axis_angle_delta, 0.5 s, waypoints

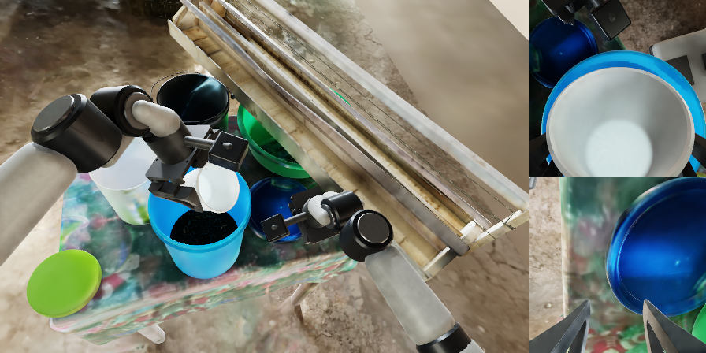R 544 -178 85, 15 7 -99, 88 44 16, 42. L 510 20 262, -9 -43 -90, -96 27 -3, 76. Base. Camera 239 -44 711, 56 -5 -83, 6 -99 11

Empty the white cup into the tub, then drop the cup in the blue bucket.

right position: 0.3 -0.3 -0.5; rotation: -0.07 0.82 -0.56 1.3; gripper: 4.1
left position: -0.1 -0.2 -0.2; rotation: -0.29 0.92 0.25 1.5; gripper: 7.0
base: 0.0 0.0 0.0
